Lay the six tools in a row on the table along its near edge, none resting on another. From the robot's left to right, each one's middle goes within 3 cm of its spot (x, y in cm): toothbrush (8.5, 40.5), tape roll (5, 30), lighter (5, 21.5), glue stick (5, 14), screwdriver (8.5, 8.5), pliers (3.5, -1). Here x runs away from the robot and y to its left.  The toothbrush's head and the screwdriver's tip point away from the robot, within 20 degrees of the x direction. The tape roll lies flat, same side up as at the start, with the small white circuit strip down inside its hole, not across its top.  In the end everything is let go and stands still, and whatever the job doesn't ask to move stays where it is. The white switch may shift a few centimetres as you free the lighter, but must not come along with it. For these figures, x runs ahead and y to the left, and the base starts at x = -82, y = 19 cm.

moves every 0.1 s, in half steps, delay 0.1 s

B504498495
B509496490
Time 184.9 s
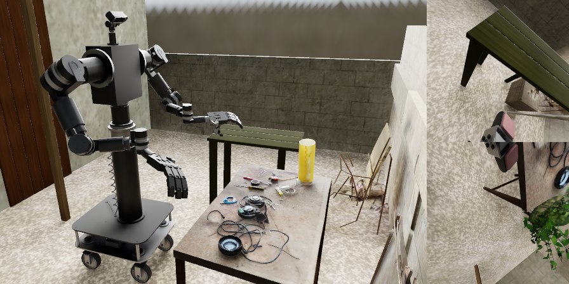C520 R448686599578562489483504402117e336644638 L520689834566564461452496412122e409644867 E500547

B514495486
B517493483
B520492481
B520491480
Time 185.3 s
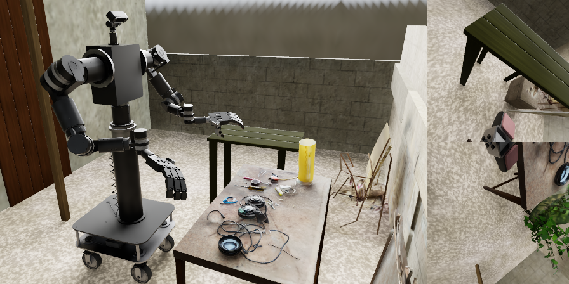C520 R447686596577562487481504402117e336644637 L524689829565564460450496413122e413644865 E500547

B521491480
B521491480
B521491480
B520491480
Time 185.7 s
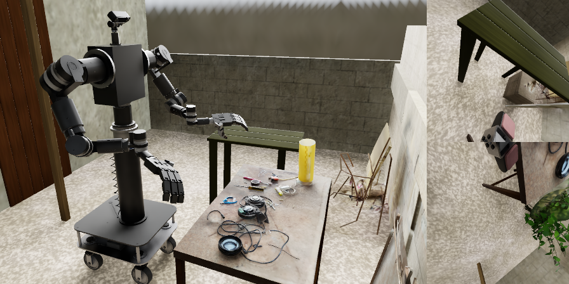C520 R445686589577562485478504403117e335644634 L529689820564564458448496415122e420644859 E500547

B520491479
B520491479
B520490479
B521490479
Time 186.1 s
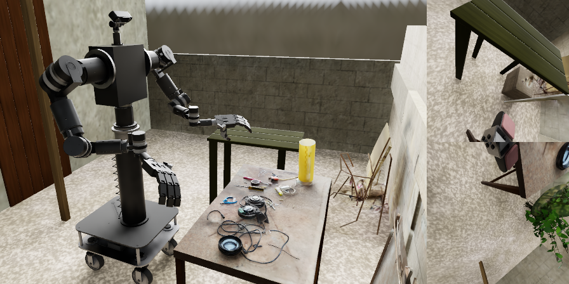C520 R443686581576562482474504404117e335644630 L536689809562564455444496417122e428644853 E500547

B521490480
B521491480
B521491479
B521491479
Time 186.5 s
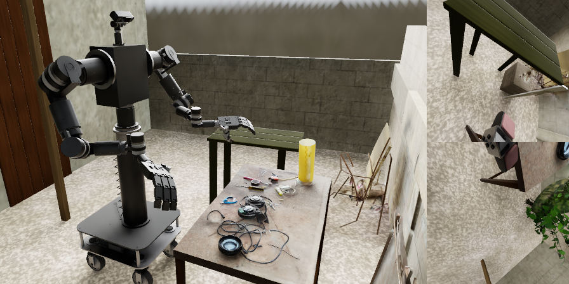C520 R440686575576562479471504404117e334644627 L541689799561564453442496419122e434644846 E500547

B521491479
B521491479
B521491479
B520491480
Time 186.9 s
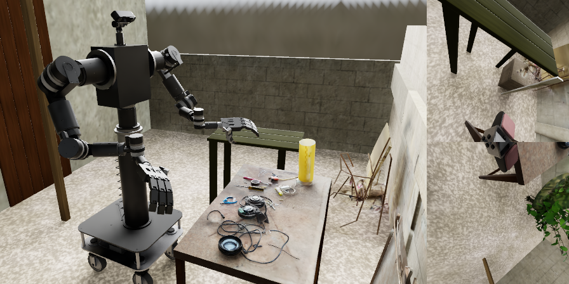C520 R438686569575562477468504405117e333644625 L545689790559564452439496421122e440644840 E500547

B520491479
B520491479
B521491479
B521491479
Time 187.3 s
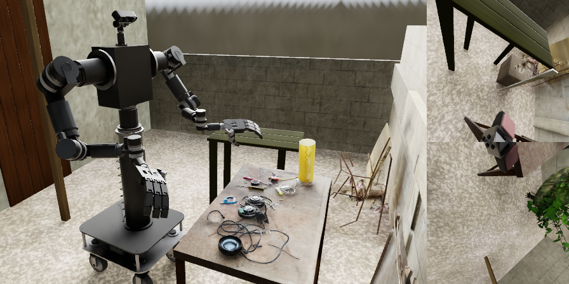C520 R435686562574562474464504407117e332644621 L550689778558564449436496423122e447644833 E500547

B521491480
B521491480
B521491479
B521491479
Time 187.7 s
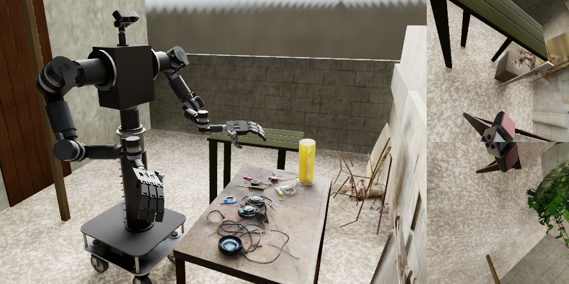C520 R432686555573562472461504408117e331644618 L555689768556564447434496425122e453644826 E500547

B521491479
B521491479
B521491479
B521491479
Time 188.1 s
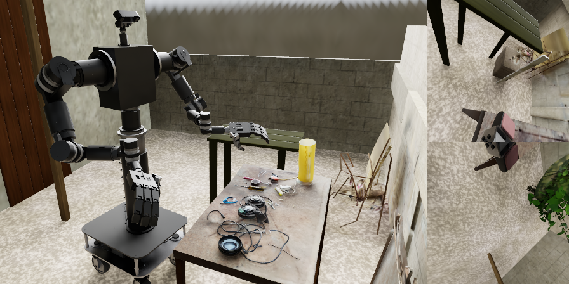C520 R429686550572562470459504409117e331644615 L558689759554564446432496427122e458644819 E500547

B521491479
B521491479
B521491480
B521491480
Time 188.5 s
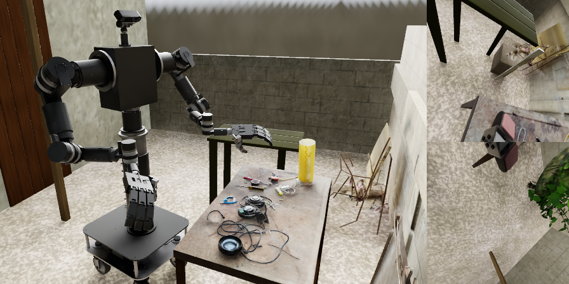C520 R426686543571562467456504411117e329644612 L561689748552564444429496429122e464644812 E500547

B521491480
B521491479
B521491479
B521492479
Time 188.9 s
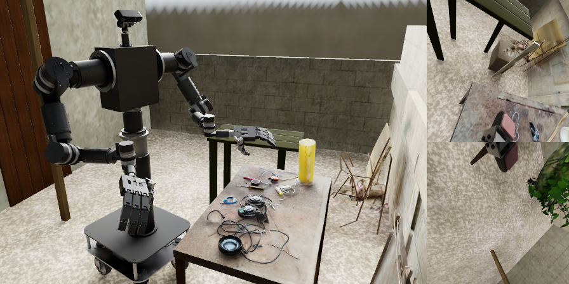C520 R422686536570562465452504412117e328644609 L565689736550564442427496432122e470644804 E500547

B521492479
B521492479
B521491479
B521491479
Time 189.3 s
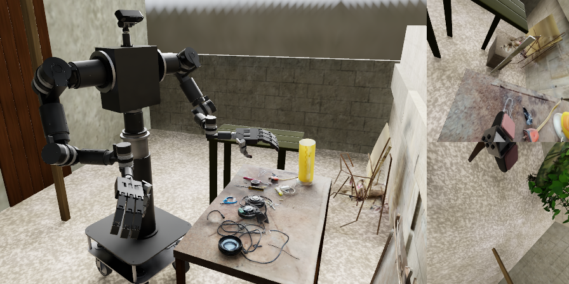C520 R418686531569562463450504414117e327644607 L568689726549564441425496434122e475644797 E500547

B521491480
B521491480
B521491480
B521492479
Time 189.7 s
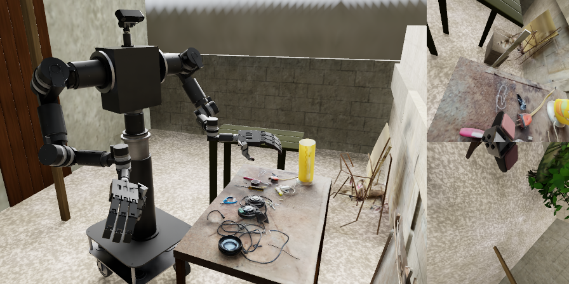C520 R414686525568562460447504415117e325644604 L570689715547564439423496437122e479644789 E500547

B521492479
B521492479
B521491479
B521491479
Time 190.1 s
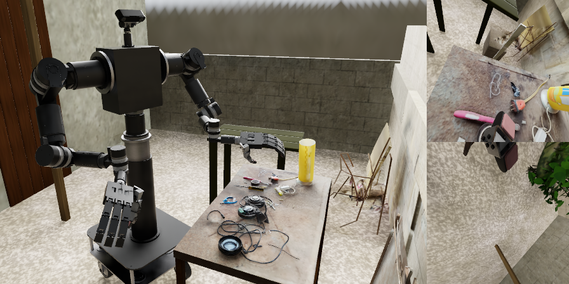C520 R410686520566562458444504417117e324644601 L572689704544564438420496440122e484644781 E500547

B521491480
B521491480
B521492479
B521492479
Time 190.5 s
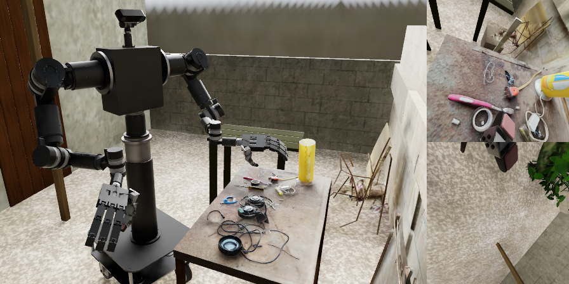C520 R406686514565562456441504419117e322644598 L574689693542564436418496442122e488644773 E500547

B521492479
B521492479
B521492479
B521491479
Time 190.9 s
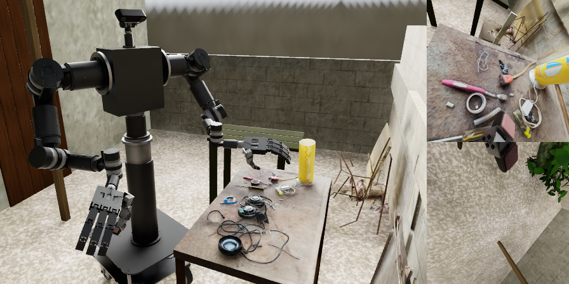C520 R401686509563562454439504421117e321644596 L575689682540564435417496445122e492644764 E500547

B521491480
B521491480
B521492479
B521492479
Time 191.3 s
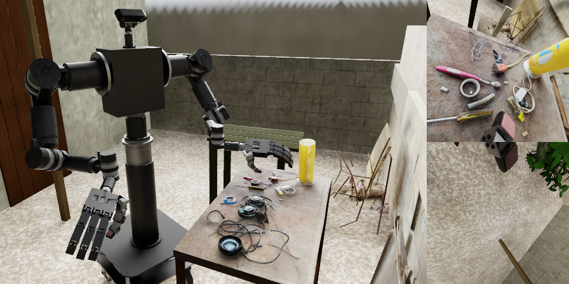C520 R396686503561562451436504424117e318644593 L576689670538564433415496448122e497644755 E500547

B521492479
B521492479
B521492479
B521492480
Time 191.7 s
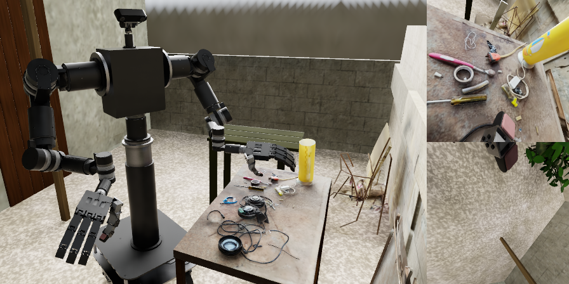C520 R391686498560562450433504426117e317644591 L577689660536564432413496451122e500644747 E500547

B521492480
B521492479
B522492479
B517493484
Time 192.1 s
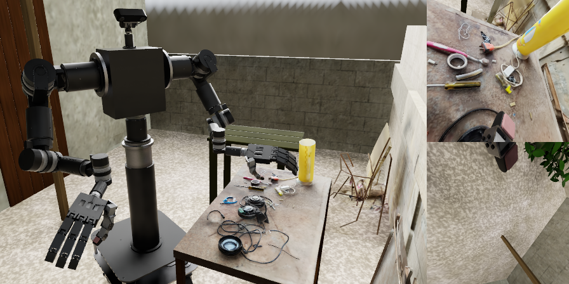C520 R386686493558562448431504428117e315644588 L577689649533564431411496454122e503644739 E500547

B517493484
B517493483
B518493482
B520493481
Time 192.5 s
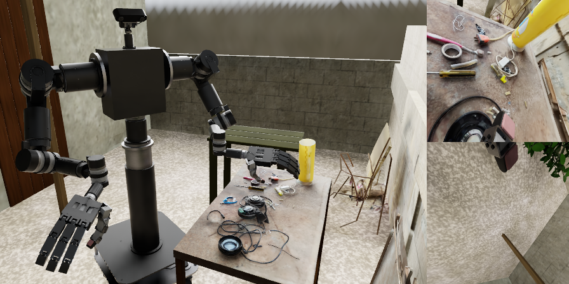C520 R382686489557562446429504430117e313644586 L577689639531564430410496456122e505644731 E500547

B521493480
B521492480
B521492479
B521492479
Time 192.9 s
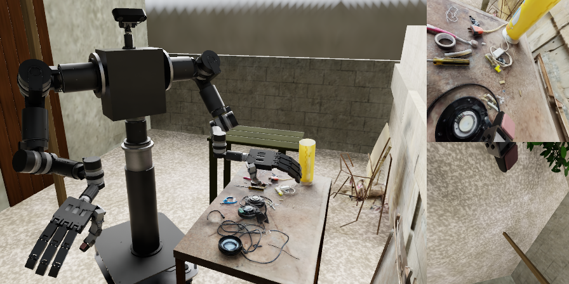C520 R377686485555562444427504432117e311644584 L576689629529564429409496459122e508644723 E500547

B521492479
B522492479
B522492479
B522492480
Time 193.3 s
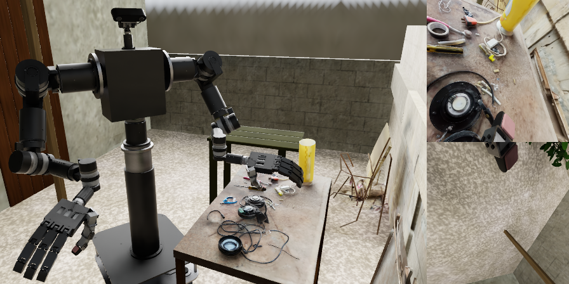C520 R370686480553562442424504435117e309644581 L575689616527564428407496462122e510644713 E500547

B522492480
B521492479
B521492479
B521492479
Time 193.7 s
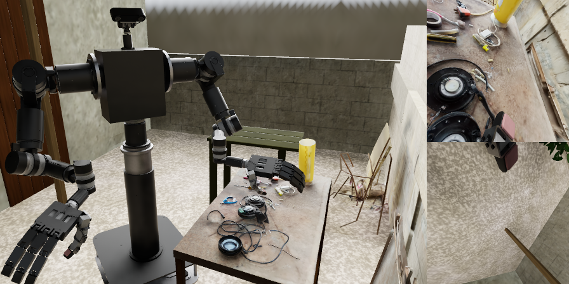C520 R365686476551562441422504437117e306644579 L574689605524564427406496466122e512644704 E500547

B521492479
B521493480
B521493480
B521493479
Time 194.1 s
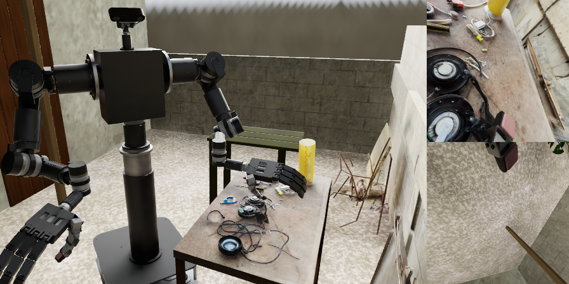C520 R359686472549562439420504440117e304644577 L572689594522564426405496469122e514644694 E500547

B521492479
B522492479
B517494484
B513496489
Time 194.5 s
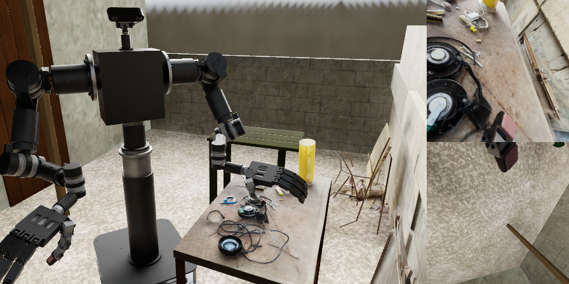C520 R354686468547562437418504442117e302644575 L571689584520564426404496472122e515644687 E500547

B508498493
B505499496
hold
hold
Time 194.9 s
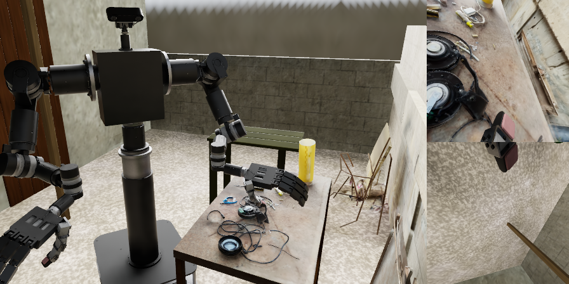C520 R351686467546562437418504444117e301644574 L570689579518564426404496473122e516644683 E500547

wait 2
L486512515e492504512
L448538559507500504500e473512545
L401566614515500505500e450518583
L366578655516498508500e431516613
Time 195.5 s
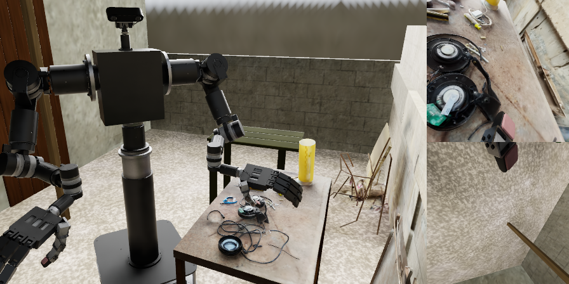C520 R351686467546562437417504444117e301644574 L558697592517568429404496473122e510646693 E500547

L345572680517498511500e421506630
L343554688516496512500e422492633
L358534677515494514500e429482623
L388516641512496512500e444476597
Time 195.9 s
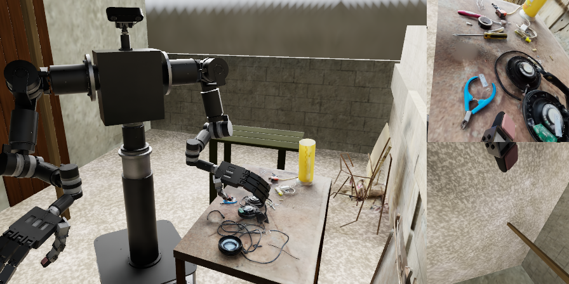C520 R351686467546562437417504444117e301644574 L529708627514577437405492469122e496646715 E500547

L434506585507498508500e466482559
L475502532e487492522
L496500504
hold
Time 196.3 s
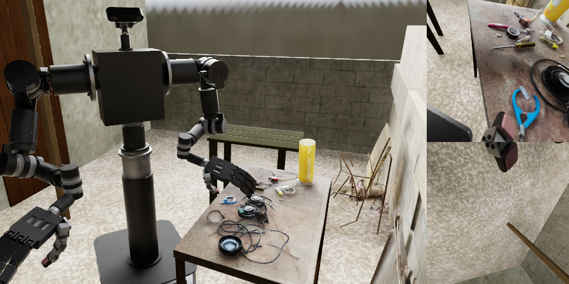C520 R351686467546562437418504444117e301644574 L517709642511580441406489467122e489643727 E500547

hold
hold
L499506497500500500460
L501514494500500500460
L500516496500500500492
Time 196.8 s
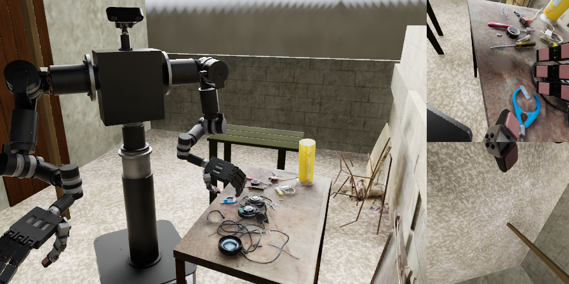C520 R351686467546562437418504444117e301644574 L517710642511580441406489467081e489643727 E500547

L499514497500500500488
L501516498
L500518500
L500514500
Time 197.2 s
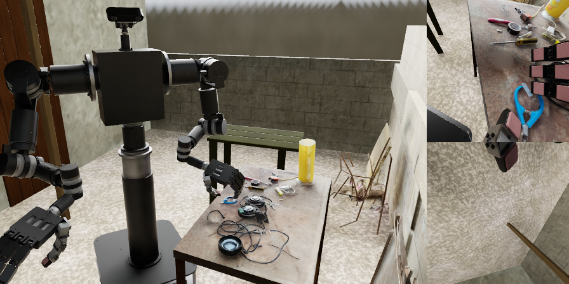C520 R351686467546562437418504444117e301644574 L517714642511580441406489467071e489644725 E500547

L500512500
L500510500
L498508499
L501504503
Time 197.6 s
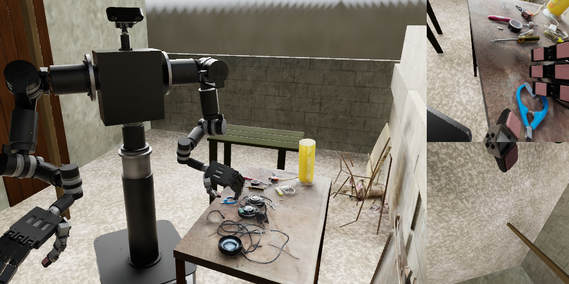C520 R351686467546562437418504444117e301644574 L517716642511580441406489467071e489644725 E500547

L504500506
L505502516
L508502524
L509502522
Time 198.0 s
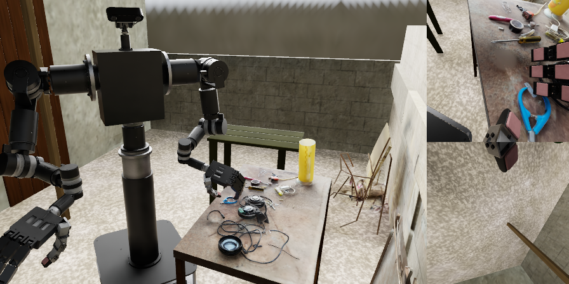C520 R351686467546562437418504444117e301644574 L518716644511580441406489467071e490644726 E500547

L504502524
L500500527
L499500524
L497502525
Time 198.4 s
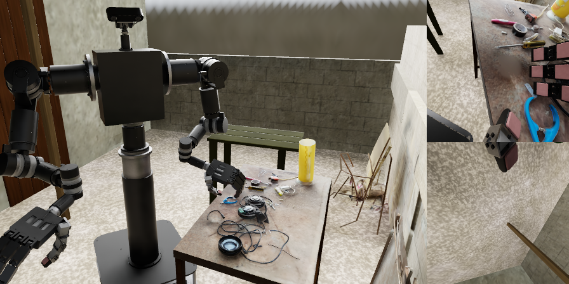C520 R351686467546562437418504444117e301644574 L519716649511580441406489467071e491642731 E500547

L494502526
L493502523
L493502523
L492500525
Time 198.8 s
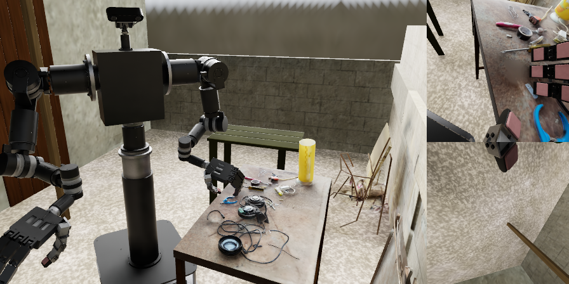C520 R351686467546562437418504444117e301644574 L518716654511580441406489467071e491641734 E500547

L492500525
L492502525
L492502525
L491502522
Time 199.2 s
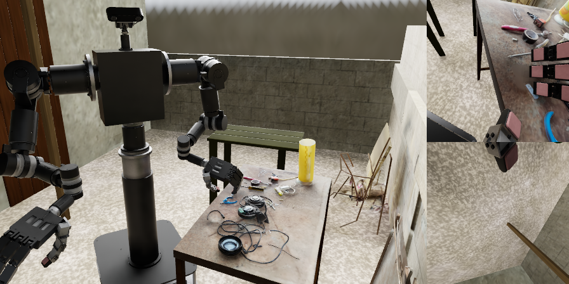C520 R351686467546562437418504444117e301644574 L516717660511580441406489467071e490639738 E500547

L491502522
L492500525
L492500525
L492502525
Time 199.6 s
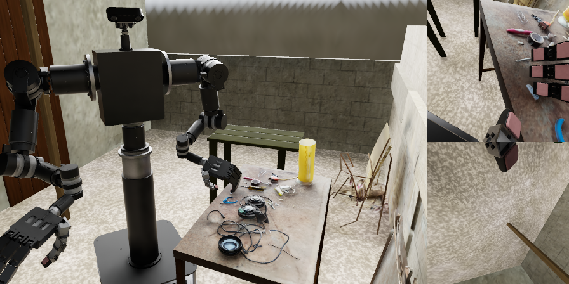C520 R351686467546562437418504444117e301644574 L514717665511580441406489467071e490638742 E500547

L494502526
L495502524
L493502523
L492500525
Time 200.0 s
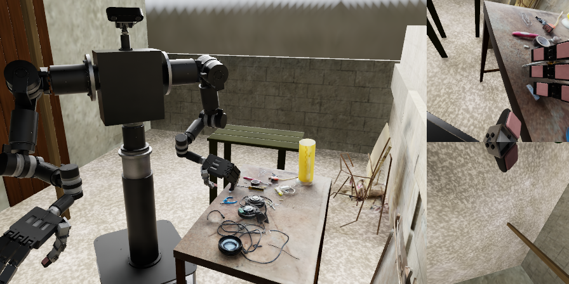C520 R351686467546562437417504444117e301644574 L513717670511580441406489467071e490636744 E500547

L495500524
L497502525
L496502527
L497500525
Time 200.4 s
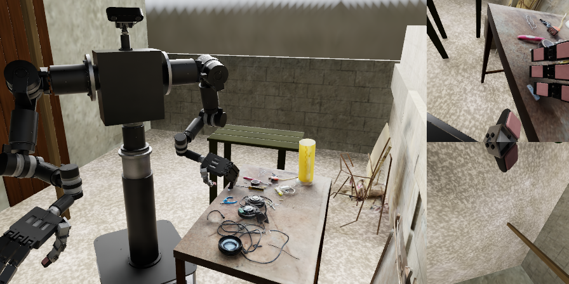C520 R351686467546562437417504444117e301644574 L512717675511580441406488467071e490634747 E500547

L498500526
L500502527
L501502525
L504500524
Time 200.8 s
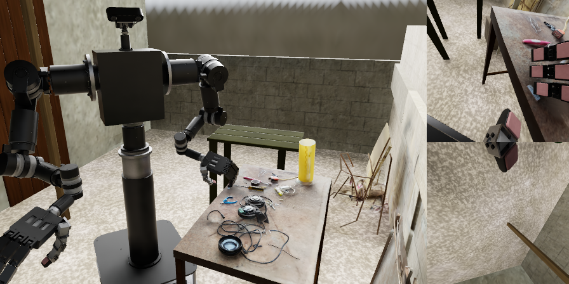C520 R351686467546562437417504444117e301644574 L512717681511580441406488467071e490632751 E500547

L505500527
L504502524
L506500523
L510500525
